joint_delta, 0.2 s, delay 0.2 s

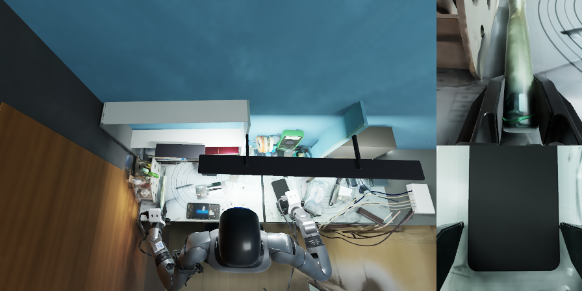R joints 23 -51 -12 -33 49 50 6, 176 -247 16, 52 15 -84, 27 -96 -1, 81. L joints 36 31 32 -3 -34 0 -29, 149 343 16, 88 1 -48, 1 -100 0, 22. Camera 54 54 1105, 35 2 -94, 2 -100 -2

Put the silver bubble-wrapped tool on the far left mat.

R491502512507496500498474 L492496492509506491501512
